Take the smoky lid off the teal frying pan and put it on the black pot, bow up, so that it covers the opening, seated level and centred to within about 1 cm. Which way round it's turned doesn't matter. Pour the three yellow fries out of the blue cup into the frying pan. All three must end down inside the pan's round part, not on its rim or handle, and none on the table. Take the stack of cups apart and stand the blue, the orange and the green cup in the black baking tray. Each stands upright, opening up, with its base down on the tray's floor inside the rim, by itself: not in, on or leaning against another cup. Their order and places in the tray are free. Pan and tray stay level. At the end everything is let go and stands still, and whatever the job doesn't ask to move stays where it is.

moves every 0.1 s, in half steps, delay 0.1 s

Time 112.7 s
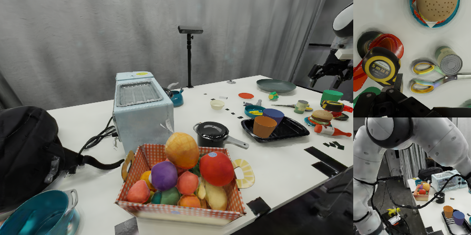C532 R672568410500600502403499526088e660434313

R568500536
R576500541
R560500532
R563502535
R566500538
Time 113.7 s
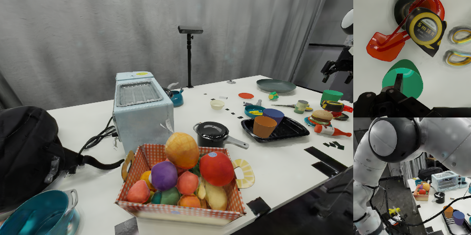C532 R697567422499600502403499526088e670444320

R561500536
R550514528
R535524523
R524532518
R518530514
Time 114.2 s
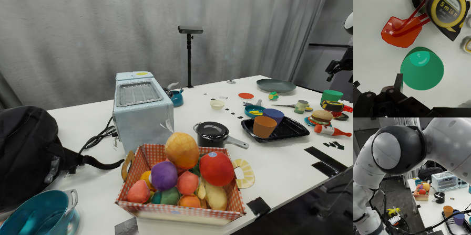C532 R707569427499600502403499526088e674450324

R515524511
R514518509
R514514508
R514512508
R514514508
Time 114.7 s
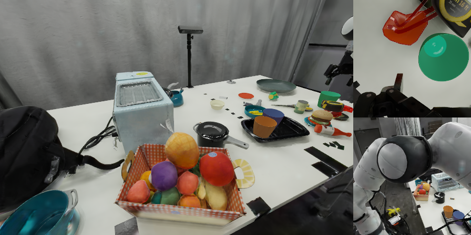C532 R709574429500600502403499526088e676455326

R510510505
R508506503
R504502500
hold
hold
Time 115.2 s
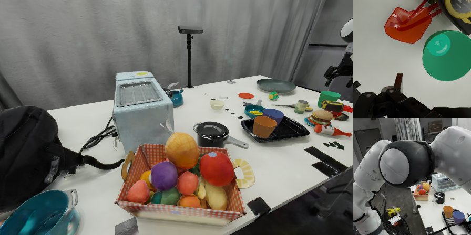C532 R710576430500600502403499526088e677458327

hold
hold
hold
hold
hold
